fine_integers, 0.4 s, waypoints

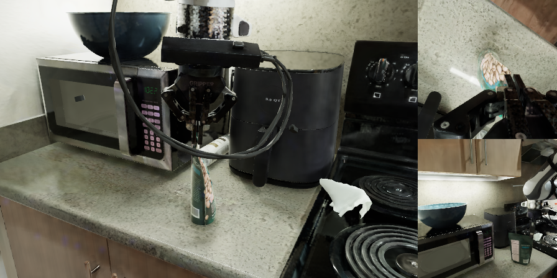R 475 -78 199, 3 9 -100, -47 88 7, 6. Camera -22 -333 402, 85 40 -35, 42 -91 0
47495,-7827,19865,-7482,29992,1297,602

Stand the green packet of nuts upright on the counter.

47531,-7946,20024,-7429,29982,1244,3194
